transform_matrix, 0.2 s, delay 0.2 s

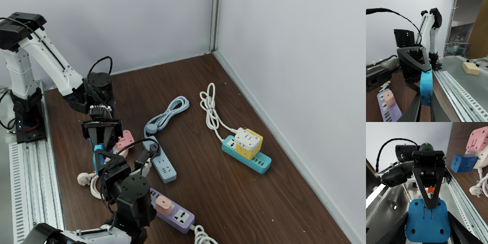R 184 -22 206, -30 95 -1, -2 -1 -100, 65. L 188 8 201, -27 -96 -2, -96 27 3, 17. Camera 185 -572 896, 24 64 -73, 94 -35 0
right matrix: 0.952 -0.025 -0.304 0.184 0.304 -0.014 0.953 -0.022 -0.028 -1.000 -0.006 0.206; gripper: 0.065
left matrix: 0.022 -0.963 -0.269 0.188 -0.030 0.268 -0.963 0.008 0.999 0.030 -0.023 0.201; gripper: 0.017

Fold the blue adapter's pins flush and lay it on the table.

right matrix: 0.951 -0.028 -0.308 0.185 0.307 -0.017 0.951 -0.023 -0.032 -0.999 -0.008 0.206; gripper: 0.024
left matrix: 0.017 -0.903 -0.429 0.190 -0.028 0.429 -0.903 0.009 0.999 0.027 -0.018 0.203; gripper: 0.000
